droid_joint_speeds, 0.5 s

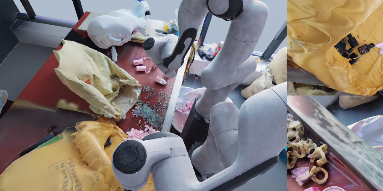R joints -53 6 25 -158 -47 139 -158, 264 -339 77, -39 -29 -88, -60 80 0, 38. L joints 14 -33 21 -152 13 119 69, 298 361 312, 0 -1 -100, 2 -100 1, 78. Camera 248 471 1002, 11 -53 -84, -98 -20 0

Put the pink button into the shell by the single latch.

[-0.01, -0.33, -0.02, -0.14, -0.02, 0.30, 0.38, 0.49, 0.00, 0.00, 0.00, 0.00, 0.00, 0.00, 0.00, 0.00]
